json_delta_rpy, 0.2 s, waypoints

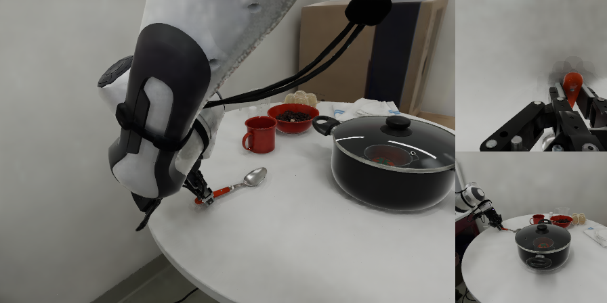R 649 247 16, 19 -35 -92, 98 15 14, 16. Camera 141 382 418, 82 -31 -49, -39 -92 -7

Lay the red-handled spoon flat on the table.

{"arm": {"position": {"x": 8.0, "y": 1.4, "z": 4.7}, "rotation": {"roll": -1.4, "pitch": -2.4, "yaw": 0.0}, "grip": 0.45}}
